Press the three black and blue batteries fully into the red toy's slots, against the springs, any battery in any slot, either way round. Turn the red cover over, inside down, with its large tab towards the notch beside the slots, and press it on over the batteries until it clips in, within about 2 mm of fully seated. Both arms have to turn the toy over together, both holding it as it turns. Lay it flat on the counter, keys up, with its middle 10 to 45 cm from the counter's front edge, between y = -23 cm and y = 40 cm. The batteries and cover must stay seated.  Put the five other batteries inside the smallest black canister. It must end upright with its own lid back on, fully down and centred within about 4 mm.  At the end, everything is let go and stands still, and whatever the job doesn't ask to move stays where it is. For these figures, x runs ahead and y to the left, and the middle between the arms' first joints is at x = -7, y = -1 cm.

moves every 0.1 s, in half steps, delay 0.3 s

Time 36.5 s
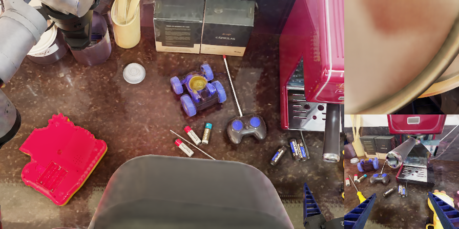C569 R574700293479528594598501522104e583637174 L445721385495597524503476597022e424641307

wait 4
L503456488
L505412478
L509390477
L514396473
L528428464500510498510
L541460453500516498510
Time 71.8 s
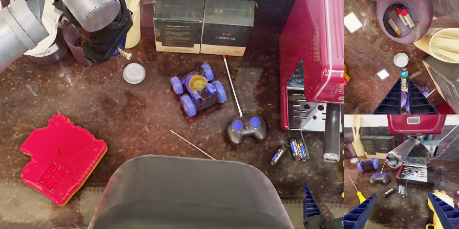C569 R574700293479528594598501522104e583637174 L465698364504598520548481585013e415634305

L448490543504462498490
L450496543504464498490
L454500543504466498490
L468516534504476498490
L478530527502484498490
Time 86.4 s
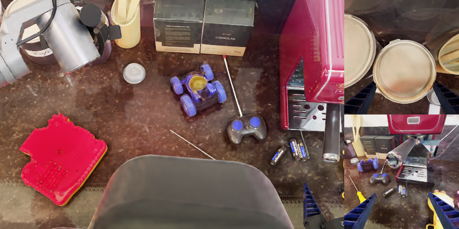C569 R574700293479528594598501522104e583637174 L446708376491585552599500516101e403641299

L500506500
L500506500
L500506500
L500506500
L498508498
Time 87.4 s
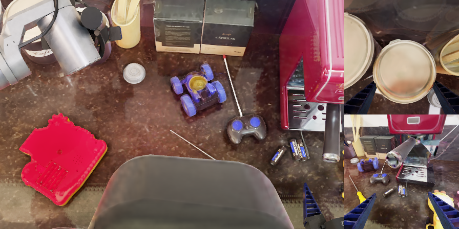C569 R574700293479528594598501522104e583637174 L447709376491585553599500516101e404641299

L500500496
L500500496
hold
L500500498502500500514
hold
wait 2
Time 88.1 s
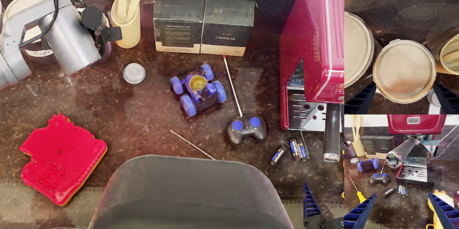C569 R574700293479528594598501522104e583637174 L447709375491585552599500516101e404641299

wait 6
R502506500500502500500e496506498
R504520502498510496500e484520495
R506540506496518494500e467540490
R499550510494524496500e451560491
R489558515492526494500e438574494
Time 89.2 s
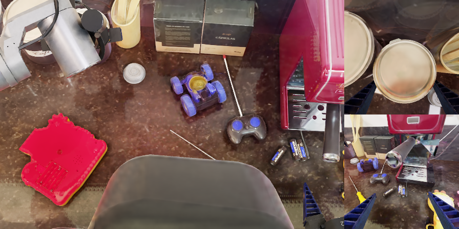C569 R575703293482529594598499519104e580641173 L447709375491584553599500516103e403641299

R475558520490528497500e430582500
R460554526490528501500e422586511
R444546533488524505500e419584521
R434534538488518507500e422578529
R430518538490514509500e428566532
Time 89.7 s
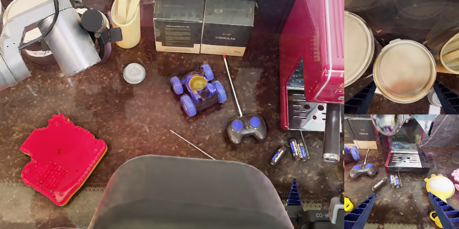C569 R572718297507538592600495495104e566657173 L447709375491584553599500516103e403641299

R434508536492510508500e438552532
R446500529496506506500e452538529
R467498518498504504500e469522518
R486498507e488510509
R496498502
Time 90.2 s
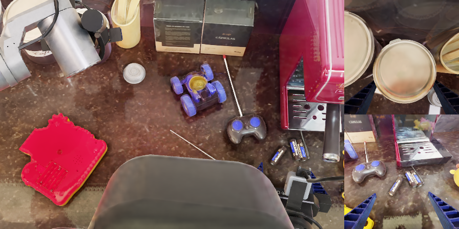C569 R557723305515546587599499483104e550672179 L447709375491584553599500516103e403641299

hold
hold
hold
R500500502500500500460
R500500502500500500460
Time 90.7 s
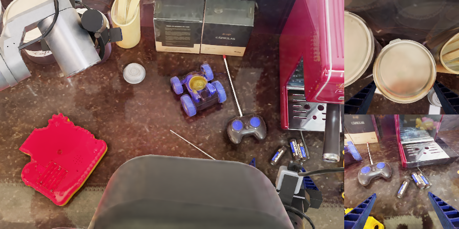C569 R555723306516547587598500482104e547674181 L447709375491584553599500516103e403641299

R500500500500500500460
R500500500500500500472
R500500500500500500484
R500500500500500500495
hold
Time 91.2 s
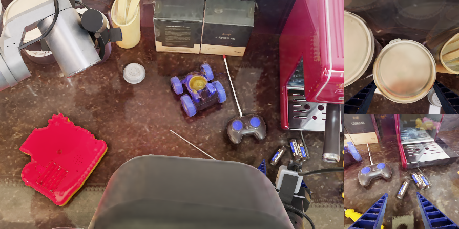C569 R555723306516547587598500482048e547674181 L447709375491584553599500516103e403641299

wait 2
R500502502
R502504506
R502506508
R502506506e533510510
R502506506e541510510
R498506508
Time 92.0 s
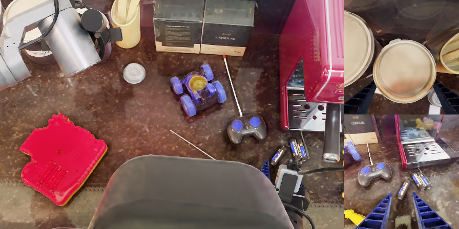C569 R555724307516547587598500482043e548675182 L447709375491584553599500516103e403641299

R500506508
R502506506
R502504506e529508510
R502506506e535508514
R500506508
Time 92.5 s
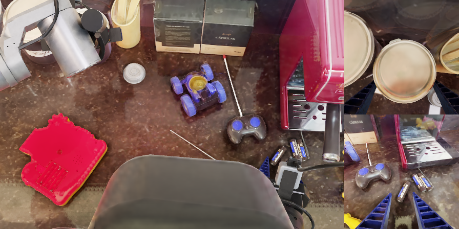C569 R556725309516547587598500482043e553677184 L447709375491584553599500516103e403641299

R500506506
R502506504
R502510502e518502507
R502508500e522502507
R498508500
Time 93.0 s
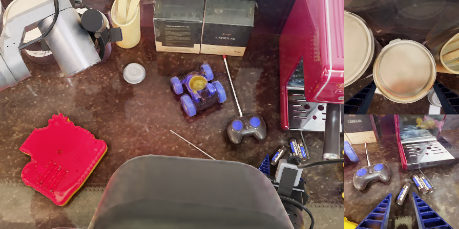C569 R556726310516547587598500482043e557678186 L447709375491584553599500516103e403641299

R498508500
R500506500
R500506500
R500508500e514502507
R500508500e518502507
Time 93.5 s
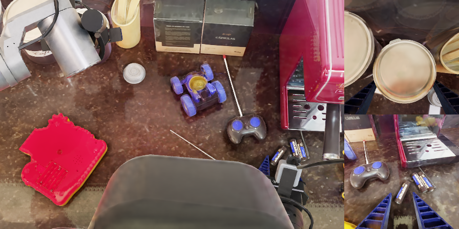C569 R556728310516547587598500482043e560679187 L447709375491584553599500516103e403641299

R498508500
R500510500
R500506502
R500506502
R500508500
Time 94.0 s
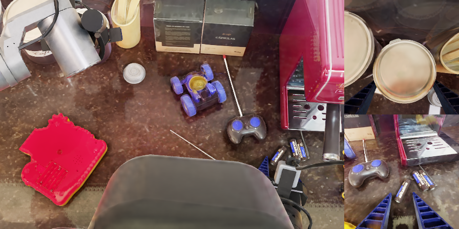C569 R556730310516547587598500482043e561679188 L447709375491584553599500516103e403641299

R500508500e512502505
R502512498e514502507
R500500500500500500500
R500500500
hold
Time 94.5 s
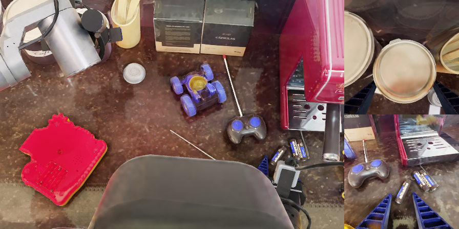C569 R556730311516546588598500482043e562679188 L447709375491584553599500516103e403641299

hold
R500500500
R500498500
R500498500500500500460
R500498500500500500460
R500498500500500500472
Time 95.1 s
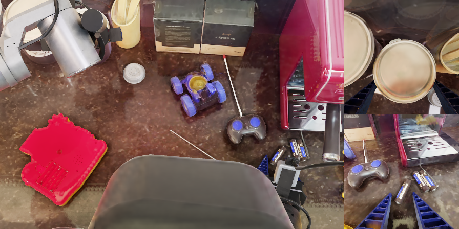C569 R556730311516546587598501482043e563679189 L447709375491584553599500516103e403641299

R500500500500500500486
R498500500500498500486
R498500500500498500486
R497476490
R495454480
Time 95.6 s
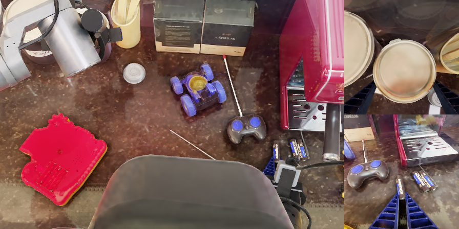C569 R556730311516546587598500482015e563679188 L447709375491584553599500516103e403641299

R497468484
R500492494
hold
hold
hold
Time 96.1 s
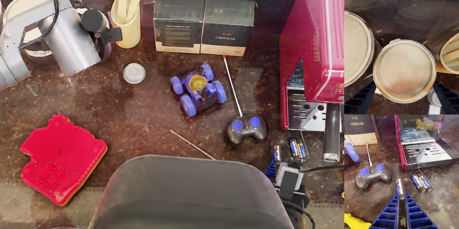C569 R556724308515546588598501483015e566677187 L447709375491584553599500516103e403641299

R490498505500496500490e506502504
R465488518502482502490e533504518
R432474532504466504490e570506540
R410462535506454504490e598502562
R401462528504446502490e609494578
R411466513500446498490e603482584
R428470502500452494490e589474581
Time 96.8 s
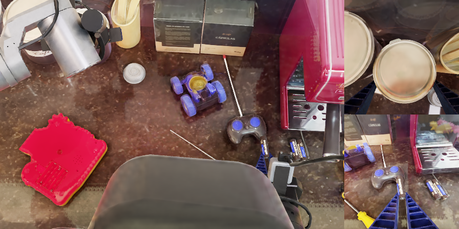C569 R543721313495545589600503504015e576676193 L447709375491584553599500516103e403641299

R448480495500462492490e568472566
R470488494500478494490e541480542
R488494497500492498490e515492517
R496498500
hold
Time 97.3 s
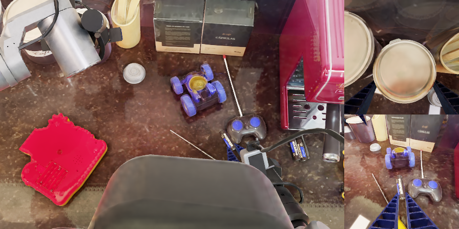C569 R527715313465547581592500540015e596672209 L447709375491584553599500516103e403641299

hold
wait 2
L504490472
L511480445
L512486459
L524492463498502494494
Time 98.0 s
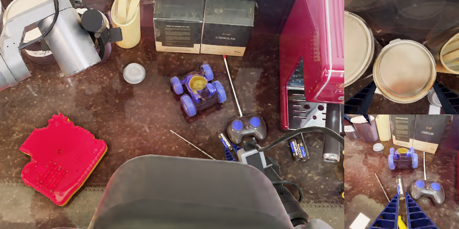C569 R527715313464547581591500541015e598671211 L446709373491584553599500517103e402641298

L535494450493500488494
L537494454495500488488
L542498457495500488488
L549502455493500484488
L559504450491500481488
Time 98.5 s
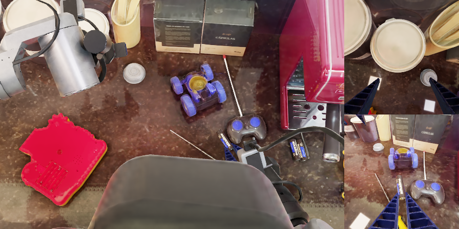C569 R527715313464547581591500541015e598671211 L453706362496586551598494517094e399641297

L538502470493500488488e504522498
L538502470495500488488e506524498
L548502459493500484488
L559504448491502483488
L538500470495500488488
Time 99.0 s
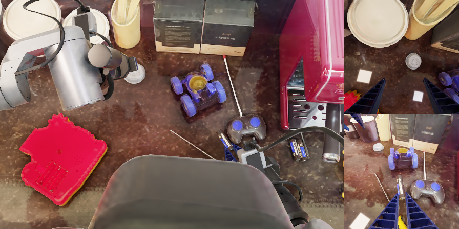C569 R527715313464547581591500541015e598671211 L464706352507589546597483519071e400643296

L538502468495500488488
L550502459493498482488
L561504448491500481488
L536502468495500488488
L536500468495502488488
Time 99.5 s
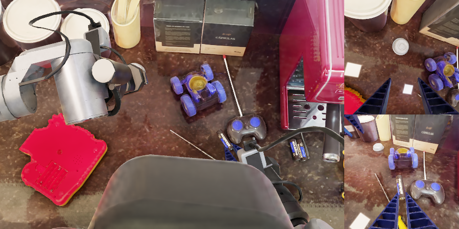C569 R527715313464547581591500541015e598671211 L476707342519590540593471521049e401647296

L548500461493500484492
L559502450491500481500e516540493
L538502468495500488500e512532493
L536502468495500488500
L548500459493498484500
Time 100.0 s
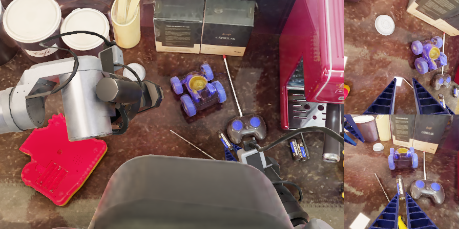C569 R527715313464547581591500541014e598671211 L488707332531588535588460524032e402652295

L559502448491500481500
L536502468495500488500
L539504474495500488500
L556504473493500484500
L562506466491500485500
